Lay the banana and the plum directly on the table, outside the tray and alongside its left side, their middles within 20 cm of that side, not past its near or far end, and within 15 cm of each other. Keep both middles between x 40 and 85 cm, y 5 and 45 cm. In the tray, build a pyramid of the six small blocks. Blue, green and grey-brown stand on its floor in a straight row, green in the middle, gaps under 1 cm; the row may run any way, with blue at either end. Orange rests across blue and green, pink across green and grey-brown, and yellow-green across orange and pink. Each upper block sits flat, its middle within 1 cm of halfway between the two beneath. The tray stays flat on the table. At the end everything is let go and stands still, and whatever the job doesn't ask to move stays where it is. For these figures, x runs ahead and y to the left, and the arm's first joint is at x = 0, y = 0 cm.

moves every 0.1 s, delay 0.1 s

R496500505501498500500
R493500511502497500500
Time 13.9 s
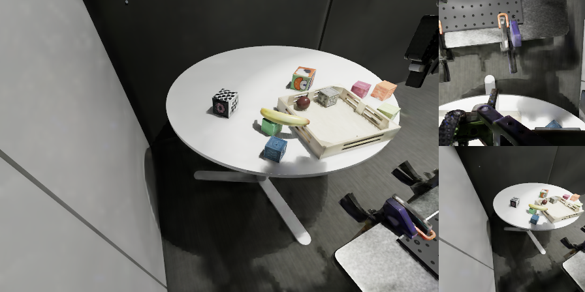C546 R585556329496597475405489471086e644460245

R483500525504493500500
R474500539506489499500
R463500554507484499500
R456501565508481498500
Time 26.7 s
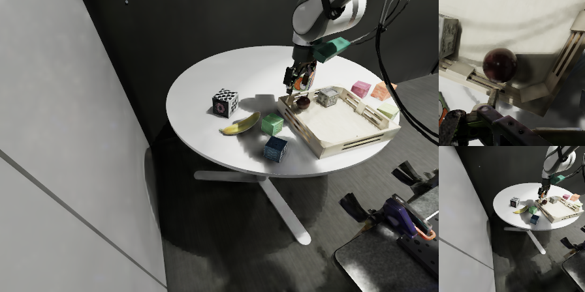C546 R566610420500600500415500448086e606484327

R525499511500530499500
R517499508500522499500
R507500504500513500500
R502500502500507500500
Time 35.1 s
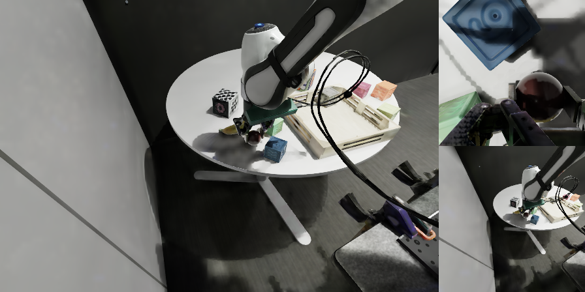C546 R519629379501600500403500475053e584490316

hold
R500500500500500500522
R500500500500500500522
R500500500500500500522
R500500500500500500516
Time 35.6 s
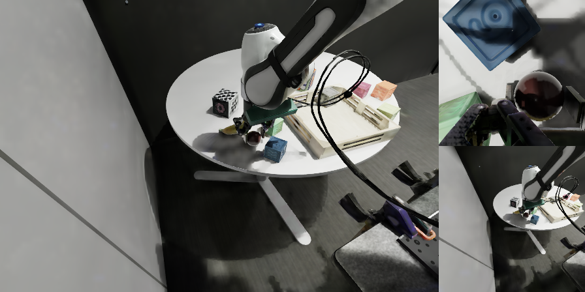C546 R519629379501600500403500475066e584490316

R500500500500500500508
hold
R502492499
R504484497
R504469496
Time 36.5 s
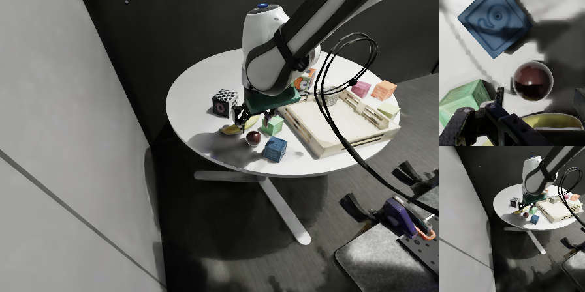C546 R519615380499600501403499475085e588483312

R524482510498499498500
R538494520498498498500
R548500528498496499500
R561502535498495499500
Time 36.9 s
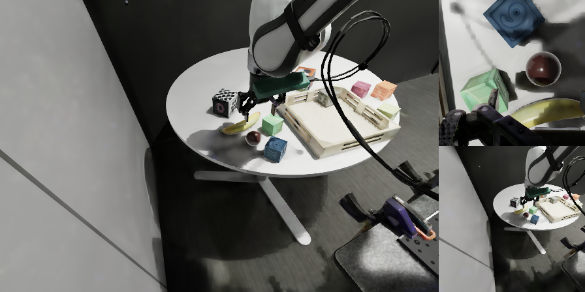C546 R527611385500600502403501476086e593479312

R568500539498494500500
R573499543498493501500
R576498545499493501500
R577498546499493502500
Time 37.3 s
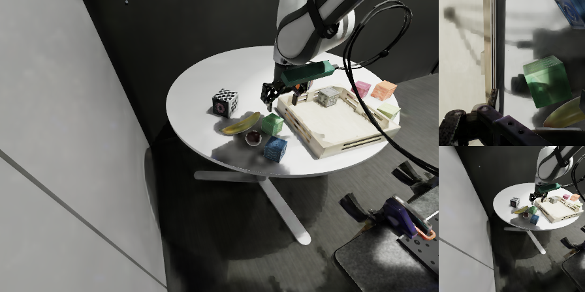C546 R550611398502600501404502472086e600478316

R577499546499493502500
R574500546499493502500
R572500546499493502500
R565501544499493503500
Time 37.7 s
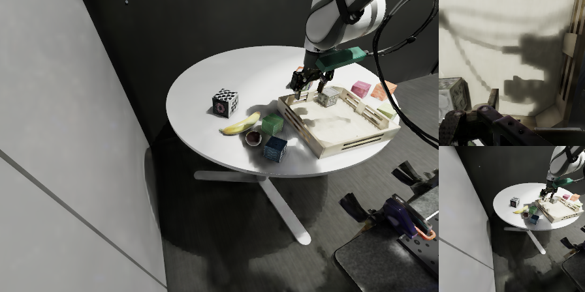C546 R576610412503600501405503468086e608478321

R559501545499493503500
R548503542498494503500
R541506539498494502500
R527507530497495502500
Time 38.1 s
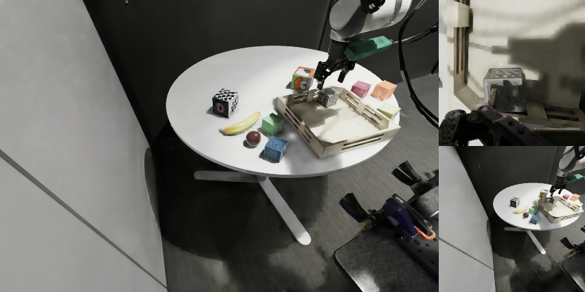C546 R596609422502600502407503464086e615479325

R517507524497496502500
R506507517497497503500
R499506512497497503500
R496505509497497503500
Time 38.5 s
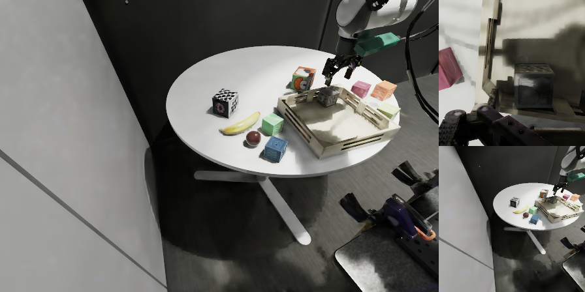C546 R601610426502600502407503462086e617480327

R495505507497498502500
R495505507497498502500
R496505507497498502500
R496504507498498502500
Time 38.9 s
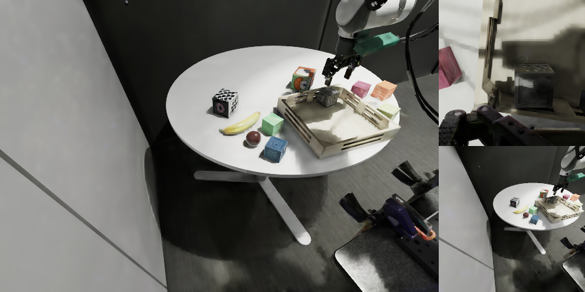C546 R601610427502600500408502461086e617481328

R497503506
R498501504
R499500502
hold
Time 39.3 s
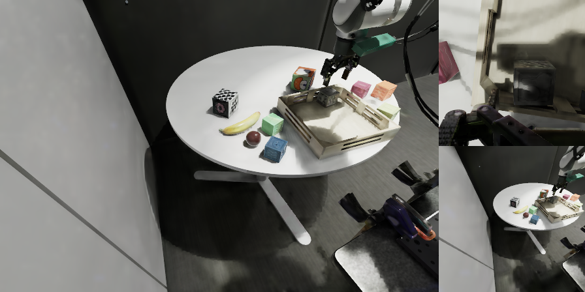C546 R600611429501600499408500460086e617483330

R500498499
R500499498
R500499498
R500499498
R500499498
R501499498
R501499498
R501499498
R501499498
R501499498
R501499498
R501499498
R501499498
R501499498
R500507500500500500488
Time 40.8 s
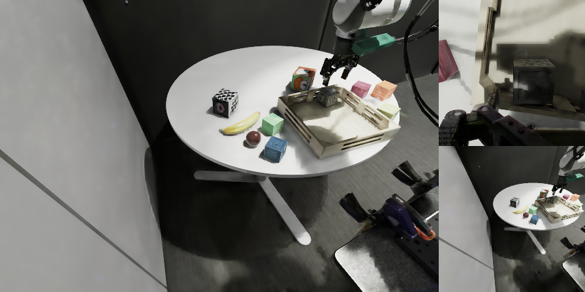C546 R600611429500600499408500460086e617483330

R499515503500500500488
R499530505501500500490
R499543506
R499547505
